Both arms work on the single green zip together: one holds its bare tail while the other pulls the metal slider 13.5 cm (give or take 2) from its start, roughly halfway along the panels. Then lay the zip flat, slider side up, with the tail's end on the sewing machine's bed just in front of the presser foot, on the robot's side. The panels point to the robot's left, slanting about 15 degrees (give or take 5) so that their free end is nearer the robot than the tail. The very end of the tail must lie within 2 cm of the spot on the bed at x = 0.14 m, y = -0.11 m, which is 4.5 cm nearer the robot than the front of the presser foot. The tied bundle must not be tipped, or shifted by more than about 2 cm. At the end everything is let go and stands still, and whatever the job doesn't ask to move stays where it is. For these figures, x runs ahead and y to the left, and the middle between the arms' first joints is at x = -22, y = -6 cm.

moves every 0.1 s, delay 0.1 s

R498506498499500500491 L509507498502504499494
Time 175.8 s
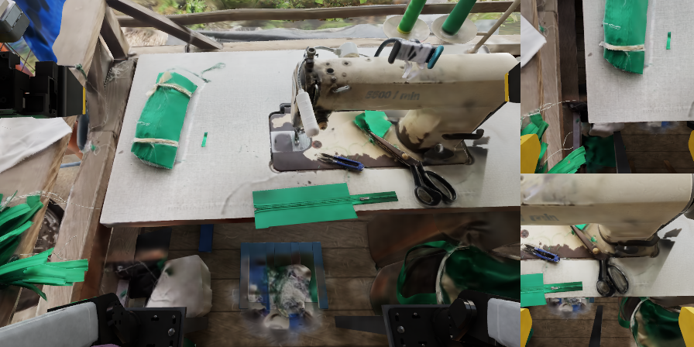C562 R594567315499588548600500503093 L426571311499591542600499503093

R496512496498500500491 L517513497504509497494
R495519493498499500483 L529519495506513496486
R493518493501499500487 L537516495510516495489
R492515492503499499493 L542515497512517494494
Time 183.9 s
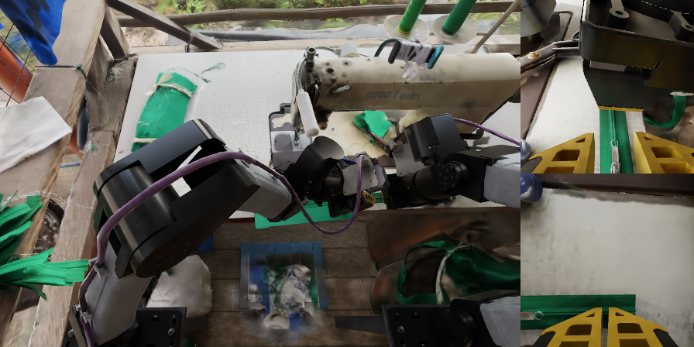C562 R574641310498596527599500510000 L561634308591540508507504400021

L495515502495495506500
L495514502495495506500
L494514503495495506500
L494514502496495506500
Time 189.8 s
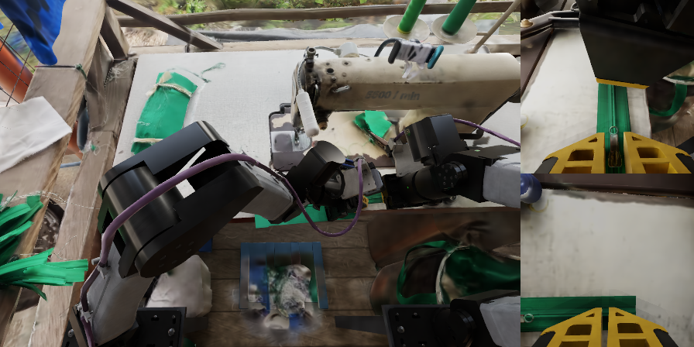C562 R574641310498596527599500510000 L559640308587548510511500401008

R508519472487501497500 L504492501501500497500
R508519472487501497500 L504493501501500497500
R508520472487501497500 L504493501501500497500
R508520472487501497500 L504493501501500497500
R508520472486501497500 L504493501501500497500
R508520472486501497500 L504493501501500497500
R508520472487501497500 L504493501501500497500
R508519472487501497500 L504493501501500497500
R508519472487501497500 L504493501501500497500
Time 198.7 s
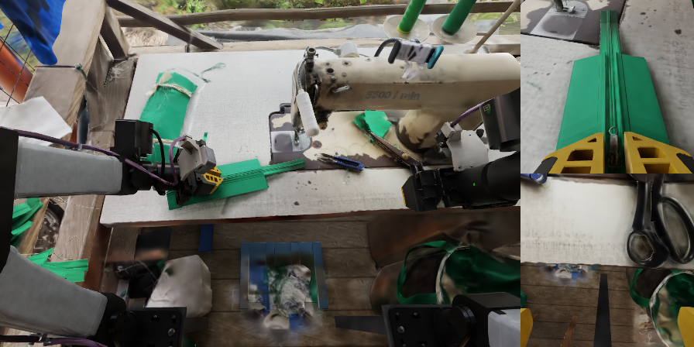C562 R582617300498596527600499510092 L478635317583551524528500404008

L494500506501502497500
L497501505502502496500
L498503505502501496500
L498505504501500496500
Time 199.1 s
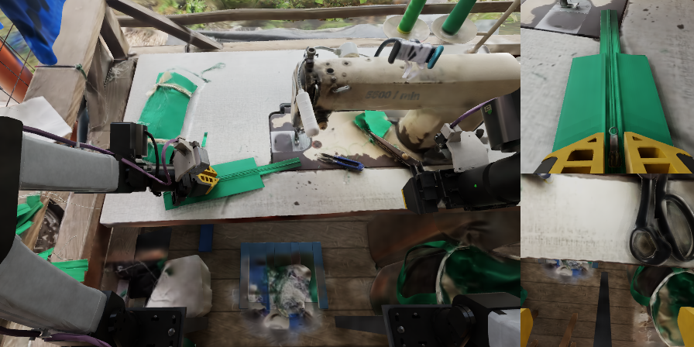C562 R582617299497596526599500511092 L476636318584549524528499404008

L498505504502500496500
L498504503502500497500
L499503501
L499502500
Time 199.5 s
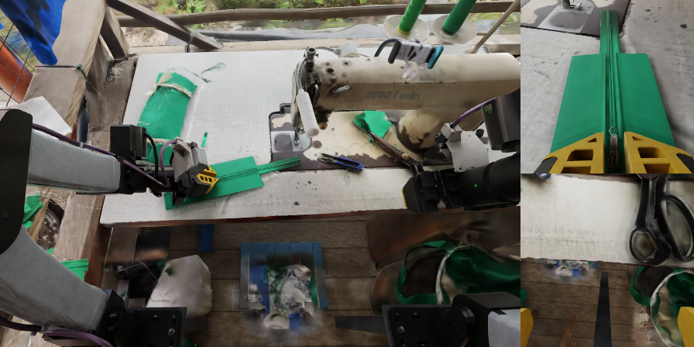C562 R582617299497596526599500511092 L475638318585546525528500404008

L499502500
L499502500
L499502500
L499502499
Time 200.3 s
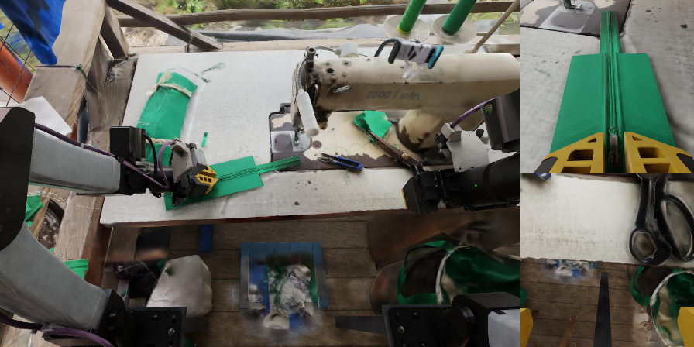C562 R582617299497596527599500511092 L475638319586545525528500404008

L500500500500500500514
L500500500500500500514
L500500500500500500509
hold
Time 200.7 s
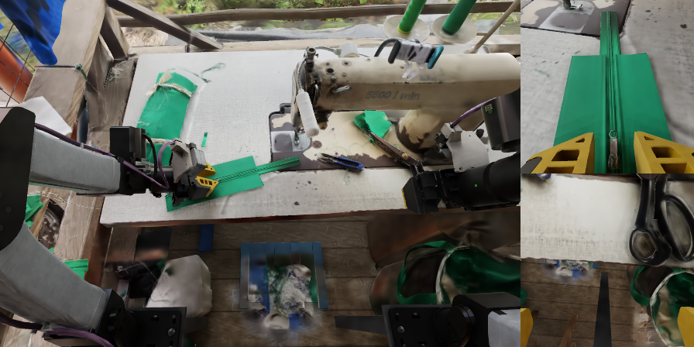C562 R582617299497596527599500511092 L475638318586545525528500404021

hold
hold
L499492499500500500510
L498483499500500500510
L492468494500500500521
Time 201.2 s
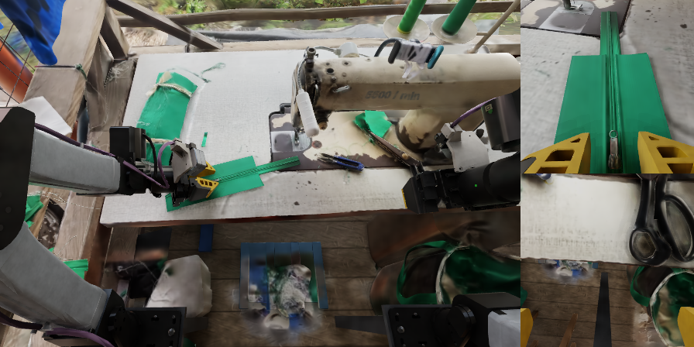C562 R582617299497596527599500511092 L475638318586545525528500404029

L487452491500500500517
L481446487501500500517
L479449483499501500509
L483464480497502499500
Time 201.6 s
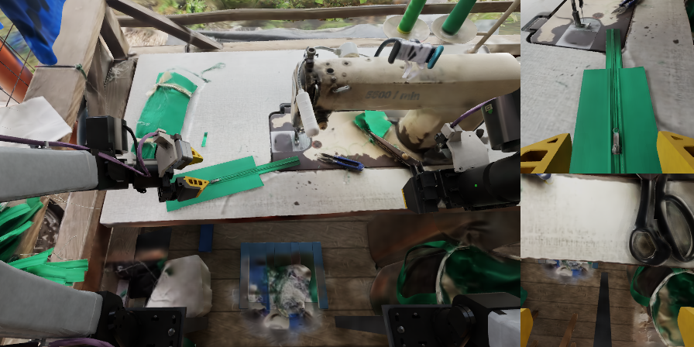C562 R582617299497596527599500511092 L469626317585544529530504405053

L488474479495503499500
L496483482495503499500
L500485488497503499500
L502485493
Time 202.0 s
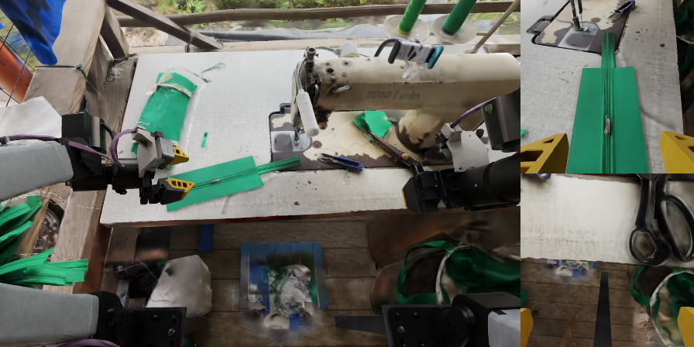C562 R582617299497596527599500511092 L465622313585545527530501405056

L501485497
L501485499
L501485500
L501487500
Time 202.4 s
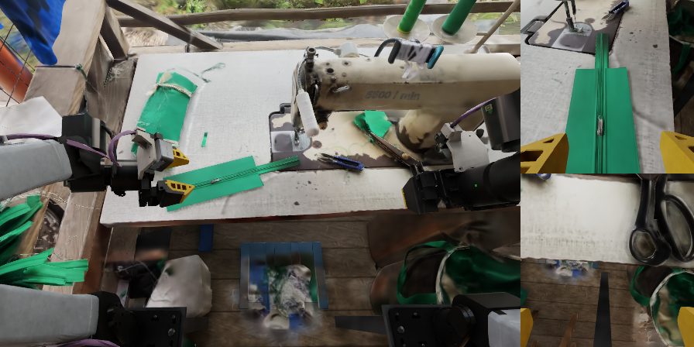C562 R582617299497596527599500511092 L465621312586545525528500404056

L501493499
L501498498
hold
hold
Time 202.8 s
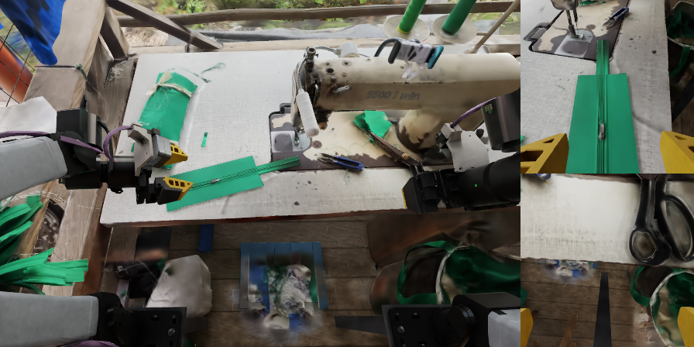C562 R582617299497596527599500511092 L465618312586544525528500404056

hold
hold
hold
hold
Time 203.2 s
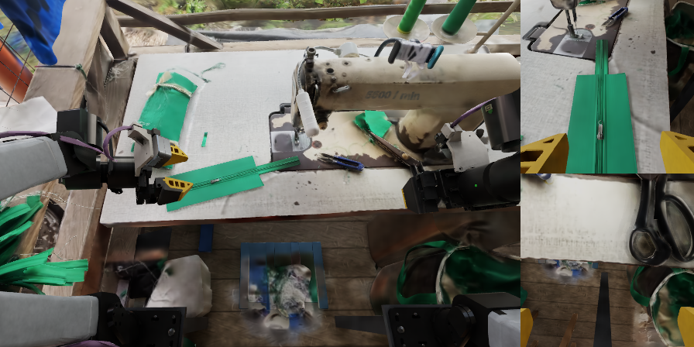C562 R582617299497596527599500511092 L465618312586544525528500404056

hold
hold
hold
hold
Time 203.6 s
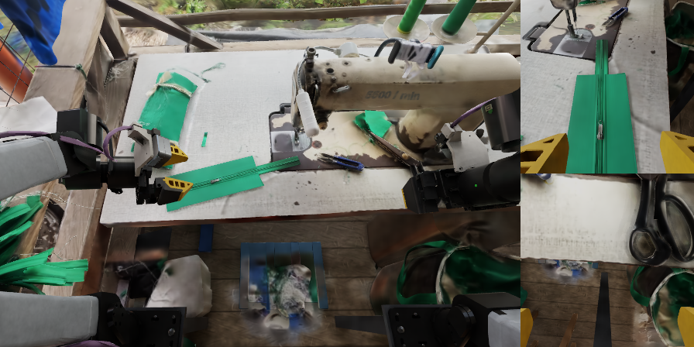C562 R582617299497596527599500511092 L465618312586544525528500404056

hold
hold
hold
hold
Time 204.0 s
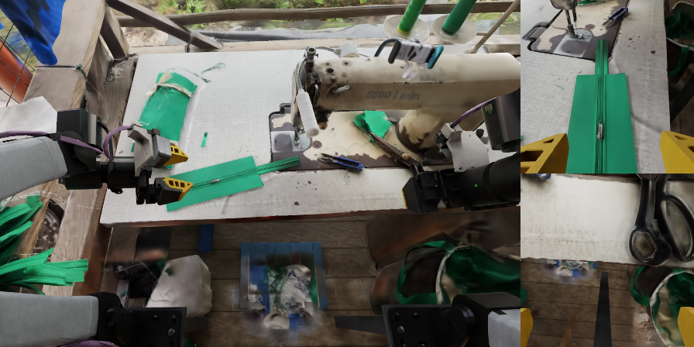C562 R582617299497596527599500511092 L465618312586544525528500404056

done
